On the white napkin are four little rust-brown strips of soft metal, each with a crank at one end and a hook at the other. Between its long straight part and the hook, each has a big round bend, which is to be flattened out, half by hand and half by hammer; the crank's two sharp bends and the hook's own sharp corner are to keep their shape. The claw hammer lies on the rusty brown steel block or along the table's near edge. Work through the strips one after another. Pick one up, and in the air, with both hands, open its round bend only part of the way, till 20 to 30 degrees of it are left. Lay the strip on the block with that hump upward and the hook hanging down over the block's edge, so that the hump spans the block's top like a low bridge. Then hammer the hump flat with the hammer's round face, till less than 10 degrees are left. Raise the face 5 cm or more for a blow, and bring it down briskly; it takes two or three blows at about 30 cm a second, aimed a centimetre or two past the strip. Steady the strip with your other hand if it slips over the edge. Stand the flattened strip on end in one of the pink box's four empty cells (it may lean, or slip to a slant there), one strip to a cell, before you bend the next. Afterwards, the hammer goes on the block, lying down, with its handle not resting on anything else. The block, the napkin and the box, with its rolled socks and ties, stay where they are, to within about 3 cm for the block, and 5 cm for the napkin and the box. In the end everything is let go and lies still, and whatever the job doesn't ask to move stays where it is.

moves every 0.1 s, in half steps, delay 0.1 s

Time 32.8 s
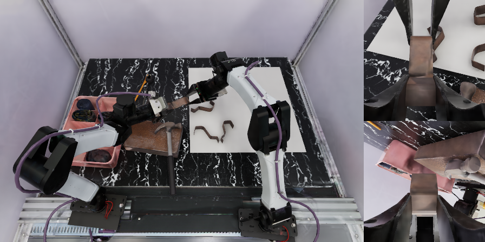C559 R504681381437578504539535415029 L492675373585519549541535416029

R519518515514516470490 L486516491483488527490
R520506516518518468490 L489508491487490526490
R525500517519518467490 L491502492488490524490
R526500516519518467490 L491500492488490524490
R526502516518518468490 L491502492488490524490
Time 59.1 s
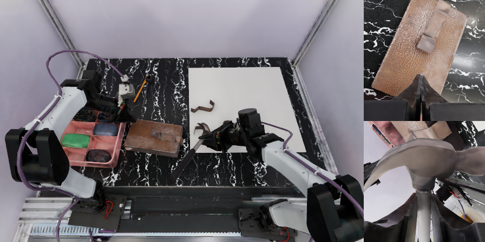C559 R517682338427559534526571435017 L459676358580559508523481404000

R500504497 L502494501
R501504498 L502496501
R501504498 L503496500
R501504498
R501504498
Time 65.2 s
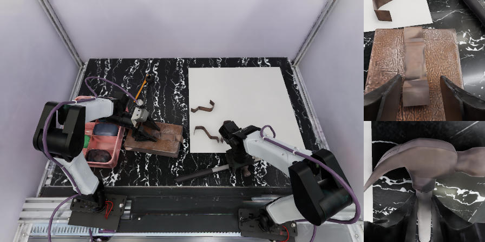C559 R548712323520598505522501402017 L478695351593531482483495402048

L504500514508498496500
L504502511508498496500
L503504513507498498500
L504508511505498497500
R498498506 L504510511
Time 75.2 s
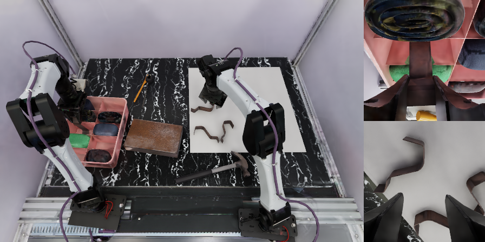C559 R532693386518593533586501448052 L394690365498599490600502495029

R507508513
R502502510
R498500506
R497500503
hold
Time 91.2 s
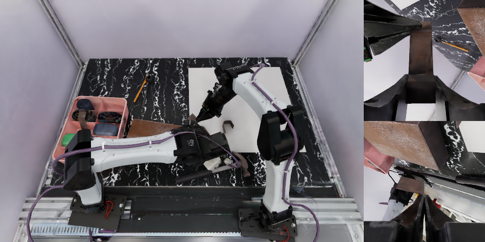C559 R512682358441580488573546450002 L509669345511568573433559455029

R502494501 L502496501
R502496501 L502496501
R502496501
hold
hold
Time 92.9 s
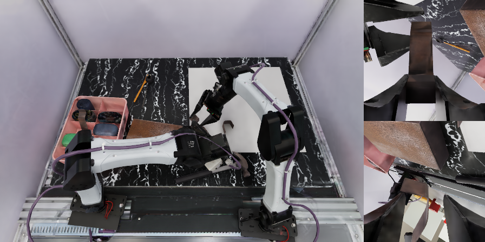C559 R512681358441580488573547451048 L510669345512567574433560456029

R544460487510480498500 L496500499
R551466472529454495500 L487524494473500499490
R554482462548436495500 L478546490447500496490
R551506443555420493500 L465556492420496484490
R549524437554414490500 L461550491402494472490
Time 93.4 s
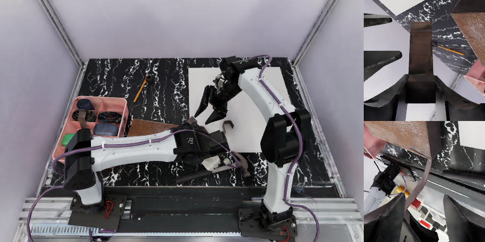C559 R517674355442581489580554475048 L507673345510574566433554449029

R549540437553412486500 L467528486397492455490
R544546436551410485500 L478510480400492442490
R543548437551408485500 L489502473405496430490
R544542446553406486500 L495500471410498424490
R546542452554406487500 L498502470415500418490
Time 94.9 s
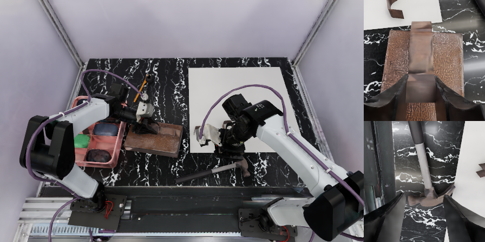C559 R536679321464593495493503600048 L478688353590543491491499400029

R515534494506478489500 L523486490496510473490
R510532503500490490500 L519482489495508478490
R510534503496496489500 L519482487494508479490
R510534500496498489500 L519480487494508479490
R510534500496500489500 L519482487492508481490
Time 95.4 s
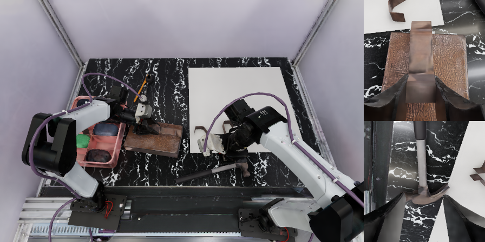C559 R538679320465593497481496598048 L479690354592539491490501401029

R508530499495500491500 L517482485492508481490
R506520502496500492500 L514482489494506482490
R503510503 L513480490497504485490
L509482492497504487490
L505488494498502493490
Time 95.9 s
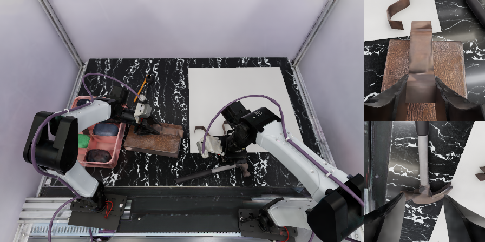C559 R539683320469595495480499598048 L481688353594533488488499401029

L504492495
L501496498
hold
hold
hold
R506524499 L498512499
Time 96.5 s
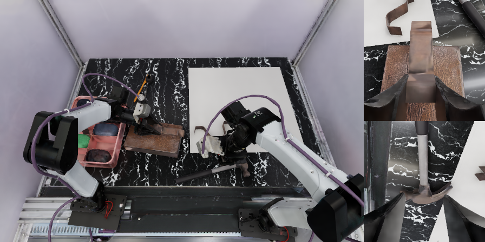C559 R539683320469595495480499598048 L481687352594530487487499401029

R513548500 L498522499499502502490
R517572504 L498534499
R517580514503498503500 L498544499
R515576525508498506500 L497548497
R512572530508496506500 L496542499504504501490
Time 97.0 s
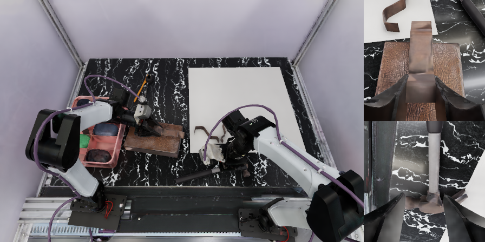C559 R542695317472596491479503598048 L481691352594531486487496401029

R507562529508496506500 L495534503506504499490
R503552528508496506500 L492526507506502499490
R501542524508498506500 L491522505
R498532522508500506500 L492518504
R498526519505500507500 L492516504
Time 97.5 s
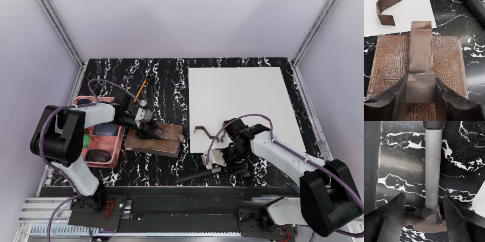C559 R545707319472596491477502597048 L481695351594531485485497401029

R497522516505500507500 L490518502
R497520513503500505500 L489516504
R497514510 L489516504
R497514510 L490514502
R498514509 L492510501
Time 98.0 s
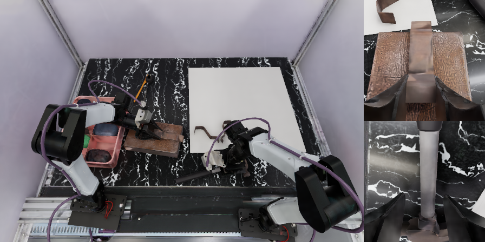C559 R544711320471595493477500597048 L480697351594531485485498401029

R498516506 L493508499
R498512506 L493508499
R498506506 L493508499
R498502506 L493508499
R499500504 L496508499
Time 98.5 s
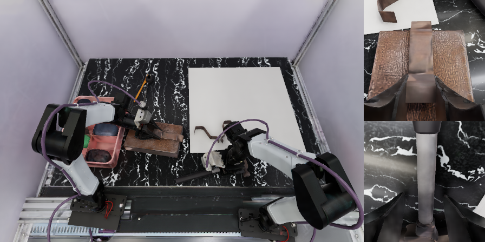C559 R544713321471595494477499597048 L480697352594531485485499401029

L497504497
hold
hold
hold
hold
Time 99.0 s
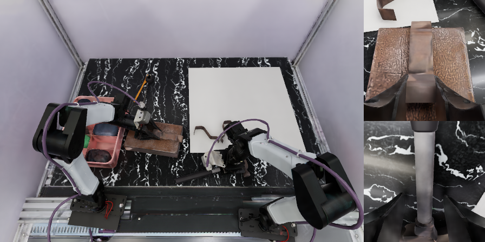C559 R545713321470595494477499597048 L479698352594531485485499401029

hold
hold
hold
R497500500499500502460 L500500500500500500514
R497500500500500500460 L500500500500500500514
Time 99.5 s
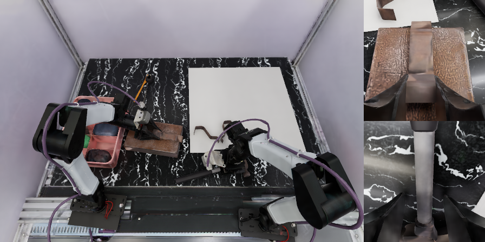C559 R544713321470595494477499597042 L479698352594531485485499401029

R499500502500500500464 L500500500500500500513
R500500500500502500484
R500500500500502500484
R502500501500502500484
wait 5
L508502499
L517502498
R499468494498498499490 L517502498
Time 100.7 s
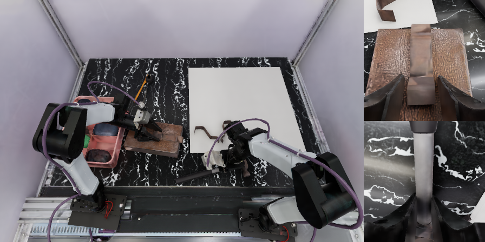C559 R544713321469595494477499597017 L480698351594530485485498401042

R497434487496496502490 L513498503
R458398517517486527490 L511494506
R414366549540476553490 L506494505
R378362574562466576490 L506494505
R360370584573458590490 L507494503
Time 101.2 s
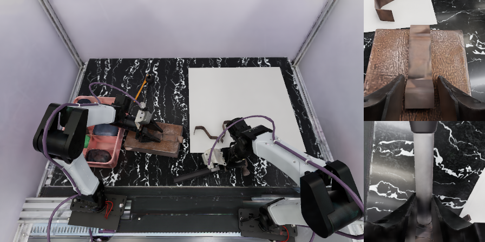C559 R540705322460592496474493596017 L480698351594529485486496401042

R359380579578450591490 L505496504506500502500
R362384568581446591490 L503496503
R368378555584442586490 L499498504
R368362552593440588490
R371348548600436589490
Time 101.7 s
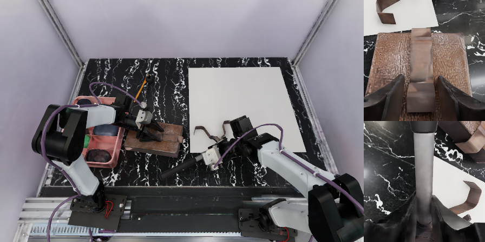C559 R522696331425565509467451581017 L481698351594530486485499401042

R373340539604432587490
R380340524607428584490
R389340510609428581490
R394344497610428577490
R401350489611430572490
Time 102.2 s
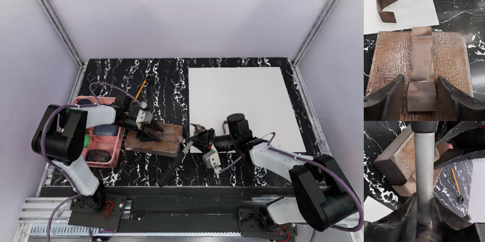C559 R505686338404528502475414545017 L481698351594531486486499401042

R400384481591444559490
R396412475572458545490
R420410481559472535490
R446402490550482530490
R472396506544490528490
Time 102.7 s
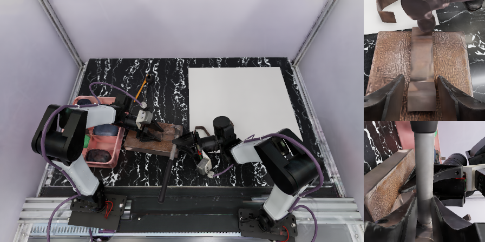C559 R490685334402512481485403519017 L481698351594531486486499401042

R479400514541494526490
R480406512538494523490
R481412511536494522490
R484418507533494519490
R490434502527496517490
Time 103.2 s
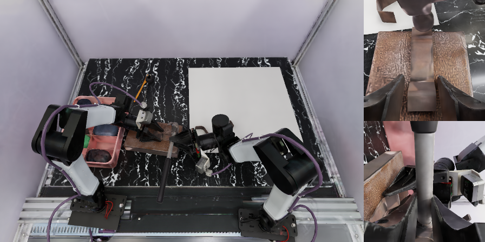C559 R488680335402508481489401512017 L481698351594531486486499401042

R494452498521496512490
R497474497514498509490
R497492500506500502490
hold
R499506502
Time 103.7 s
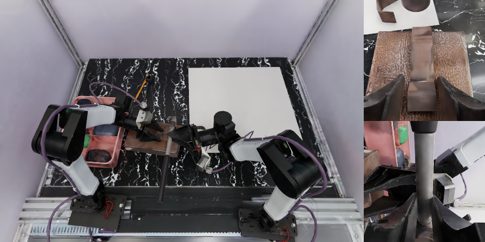C559 R487672335402504478496400500017 L481698351594531486486499401042

R499506502
R500506503
R499506504
R499506504
R499504504
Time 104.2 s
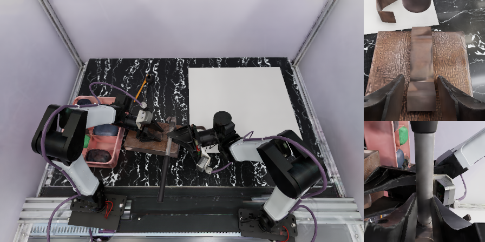C559 R487672335402504478496400500017 L481698351594531486486498401042

R499502504
hold
hold
hold
hold
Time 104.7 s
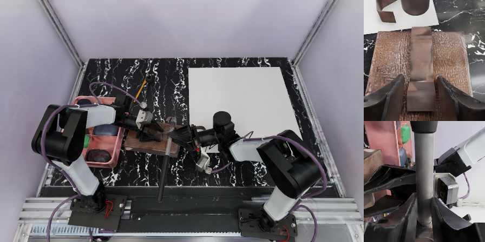C559 R487673336402505479495400502017 L481698351594531486486498401042

hold
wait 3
R499500494 L500500500500500500486
R498498490 L500500500500500500486
R498498490 L500500500500500500490
R499500492
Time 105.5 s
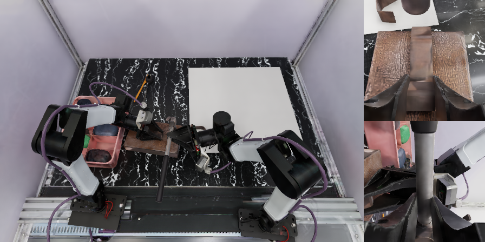C559 R486672335402504479495400501017 L481698351594531486486498401030

R501506496 L496500502
R504508498 L490500502
R504512498 L492500501
R504516498 L493500502
R501590498 L495500503
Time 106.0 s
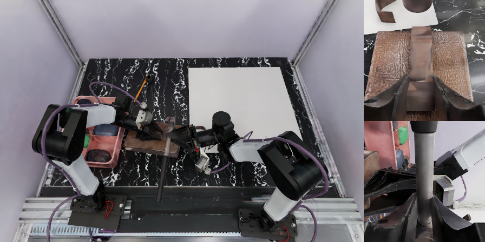C559 R486671335402504479496400500017 L481698351594531485485499401030

R500664500 L495500503
R501662498 L496500505
R509622489491502495490 L496500505
R511452483 L497500503
R514366486494502498490 L497498503
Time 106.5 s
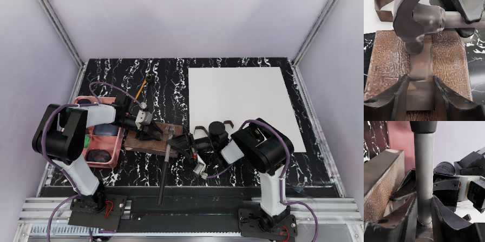C559 R485689336402504479497400498017 L481698351594531485485499401030

R513378484493502497490
R510424488
R503588500483500492490
R498724509470500483490
R502710504471500485490
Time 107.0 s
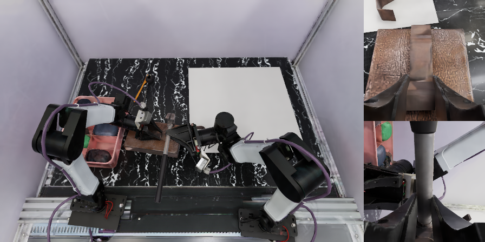C559 R485670335402500479502401490017 L480698351594531486485499401030

R510630490480502489490
R511442486
R513362487493502497490
R513368487494502498490
R512418489
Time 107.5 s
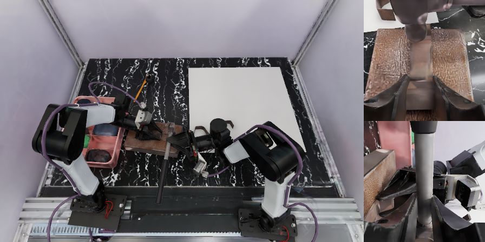C559 R486677335402503479498400496017 L480698351594531486485499401030

R504510501482500491490
R501574506468500482490
R501570506471500482490
R503548503480500489490
R504532501486500491490
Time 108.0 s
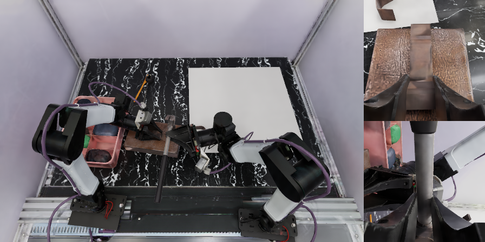C559 R486669334402503479498400496017 L480698351594531486485499401030

R503518500493500497490
R503510497
R503504497
R503502497
hold
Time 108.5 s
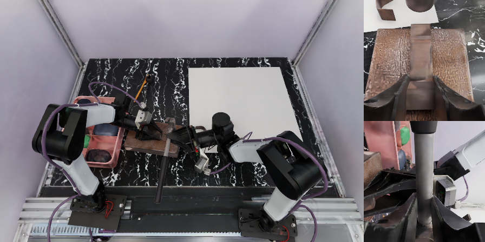C559 R486672334402504479495400502017 L480698351594531486485499401030

hold
hold
hold
hold
hold
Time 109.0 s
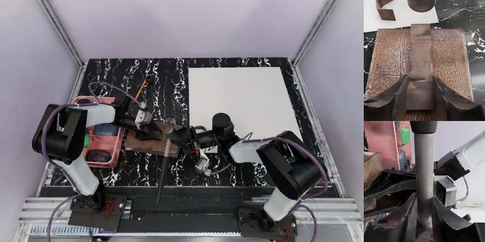C559 R486673334402504479495400501017 L480698351594531486485499401030

hold
hold
hold
R526494493493500497490 L500498500500502500471
R551488488483500492490 L500500500500502500471
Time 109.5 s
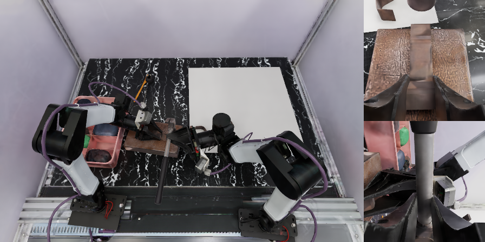C559 R486672334402504479496400501017 L480698351594531486485499401030

R580496490465516479490 L501478496496500502472
R595502494451530468490 L500458490490500502472
R589530495439542458490 L496426489488496508472
R581568496429550448490 L492400488487492513490
R580604493420554440490 L443406487478472534490
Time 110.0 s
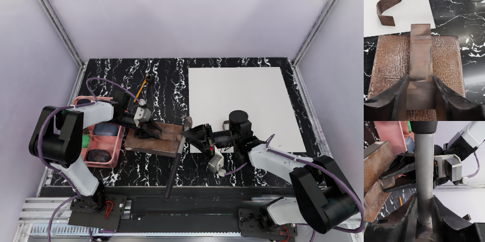C559 R501668334401511492487403519017 L480691351594531485485497401029

R585620487415556434490 L393426486470452553490
R596614480416556432490 L351452480460434568490
R600600475420556430490 L330466478454424573490
R601580471427552431490 L330474465449422572490
R602560472433550430490 L332476456446420570490
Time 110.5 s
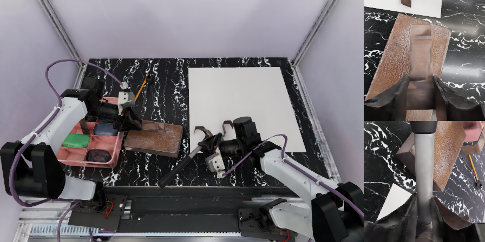C559 R516687331413548510469430565017 L462672351586551508517487402029

R607548466437548431490 L331482448447418568490
R614546458437548428490 L329484444447418565490
R616546452438546424490 L328488443448416564490
R618546446438544421490 L326492441450416562490
R609554452444540426490 L327498437450416562490
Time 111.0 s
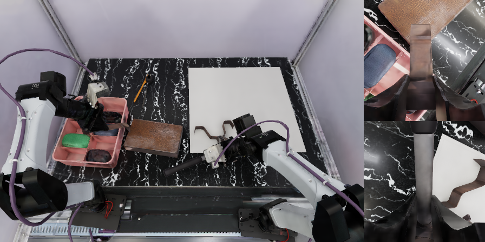C559 R532695329441580511471466590017 L433665347555578528566480427029

R598558456450534434490 L328500433449416559490
R566566463462522454490 L332500428451414558490
R538568472476512473490 L333500426450414555490
R523554475483506483490 L357506435456428544490
R520548470484504487490 L382510446463440537490
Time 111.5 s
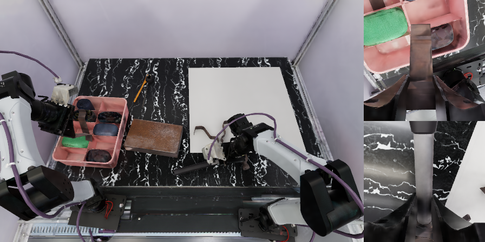C559 R543707327465593502479490597017 L405663337517595526596490473029

R520540462482504488490 L421510461473462527490
R521534458480502486490 L448506476481478520490
R522524456480502486490 L464504484485488516490
R521518458480502486490 L469504488486490514490
R523514459482502488490 L469504490489490514490
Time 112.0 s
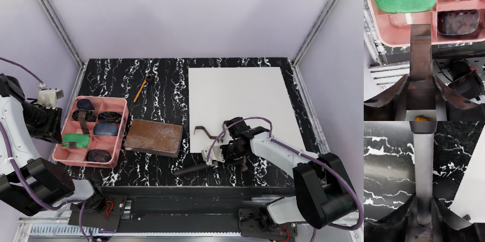C559 R543712327465594502479490597017 L396664333506598519599496490029

R521514458482502488490 L469502490489492514490
R524514458482502488490 L474502491490494512490
R521514458482502488490 L478500492494496511490
R523514459482502488490 L484500495497496507490
R520512460482502488490 L490500497
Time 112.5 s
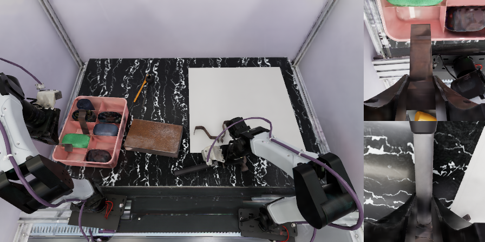C559 R543712327466594502480491597017 L392664332501599514600500493029

R517510463482502491490 L496500499
R514508467485502493490
R513506472488500493490 L502500504
R510504478491498495490 L502500504
R508502481493498497490 L502500504
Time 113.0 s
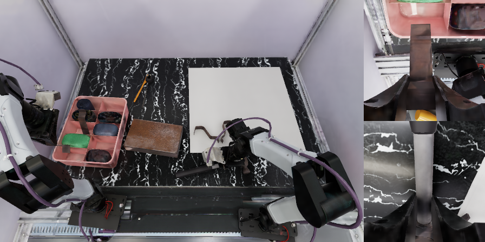C559 R545713325468595498481495598017 L391664331499599513600502495029

R507502485494500498490
R504502488
R504502488
R504502488
R504502488
R505502491
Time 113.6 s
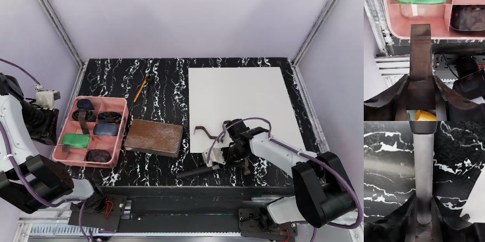C559 R545713324469595497481496598017 L391664331499599514600502495029

R503502493
R502502494
R501502496
R501502496
hold
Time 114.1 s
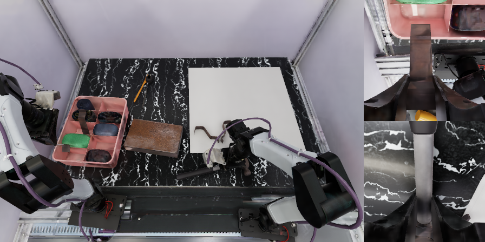C559 R545713323469595496480498598017 L391664331499599514600502495029

hold
R498500499500500500536 L494522511487500503490
R496500502500500503536 L486544520475498505490
R496500505502500501532 L484576526469498506490
R490500528510500503500 L483602525469498506490
R494472521506500502500 L484608513474498507490
R500444510503500500500 L485600509480498509490
